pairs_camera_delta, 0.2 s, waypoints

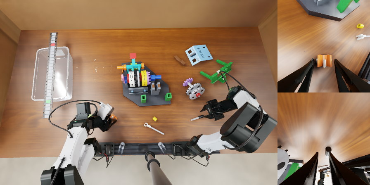R 357 116 868, -40 37 84, 30 92 -26, 28. L -148 143 865, 56 -2 83, 73 48 -49, 52. Camera 894, -1 -30 -95

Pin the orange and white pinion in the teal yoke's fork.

R: position x=-9 y=+17 z=+7 rotation rx=-3.2 ry=-1.7 rz=-0.6 grip=-28 | L: position x=+0 y=+0 z=+0 rotation rx=+0.1 ry=+0.0 rz=+0.1 grip=-40
